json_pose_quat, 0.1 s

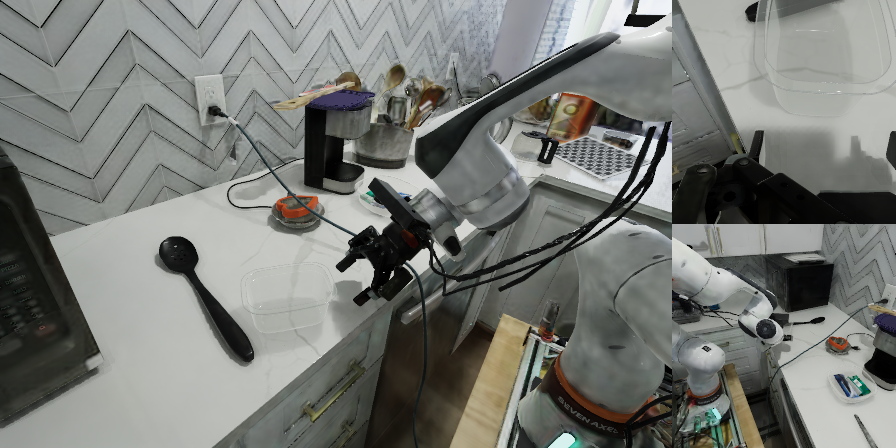R 396 113 48, 43 63 -65, 82 -57 0, 88. Camera 159 515 477, 47 -70 -54, -81 -59 6
{"arm": {"position": [0.396, 0.113, 0.048], "rotation": [0.195, -0.805, -0.420, -0.370], "gripper": 0.088}}

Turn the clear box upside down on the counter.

{"arm": {"position": [0.401, 0.112, 0.050], "rotation": [0.193, -0.805, -0.419, -0.374]}}
